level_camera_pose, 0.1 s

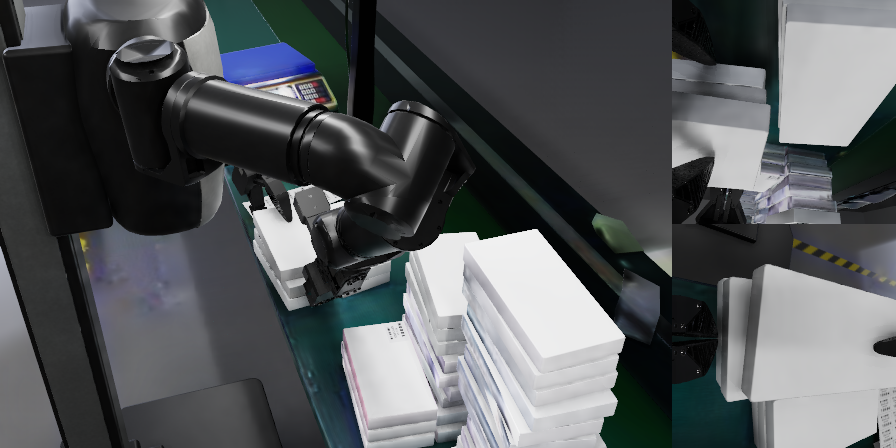R -29 849 1004, -14 82 56, 91 -11 40, 0. L -100 825 1172, 49 55 -67, 29 -83 -47, 85. Camera 926, 0 57 82, 100 0 0
R493712501486582556591489540000 L475706543549555433529417453085

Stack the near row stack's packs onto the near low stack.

R493709500485581557591489539000 L476704540549553431528415454080
